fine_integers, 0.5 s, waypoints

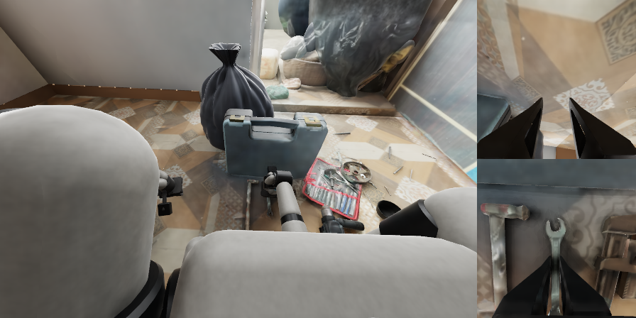R 495 -74 28, 34 5 -94, -1 -100 -6, 13. L 416 337 130, 22 -5 -98, -13 99 -8, 40. Base. Camera 60 60 733, 69 2 -73, 3 -100 0
49471,-7379,2782,-30402,278,-5321,1274,41557,33717,13038,-2056,29188,-958,3968,0,0,0

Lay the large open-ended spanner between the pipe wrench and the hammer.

49658,-7521,1440,-30415,164,-5399,3018,41519,33674,13017,-2020,29306,-1032,4038,-45,9,-8
